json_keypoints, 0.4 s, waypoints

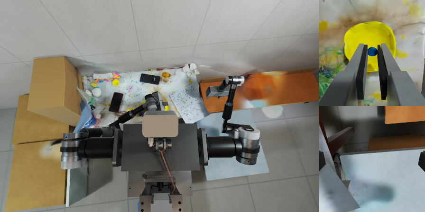R 388 -413 75, -1 -1 -100, 2 -100 1, 82. L 316 -37 57, 6 -34 -94, -98 -17 0, 8. Camera -40 8 1227, 30 -1 -95, -1 -100 0
{"right": {"points": [389.2, -411.9, 195.1, 386.8, -361.7, 74.8, 389.1, -463.7, 75.4]}, "left": {"points": [309.3, 4.1, 169.4, 302.6, -39.3, 56.9, 330.2, -34.4, 56.9]}}

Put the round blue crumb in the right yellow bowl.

{"right": {"points": [389.1, -409.9, 193.2, 386.7, -359.7, 72.9, 389.0, -461.7, 73.5]}, "left": {"points": [313.3, 1.9, 151.5, 308.2, -41.1, 38.9, 332.6, -36.8, 38.9]}}
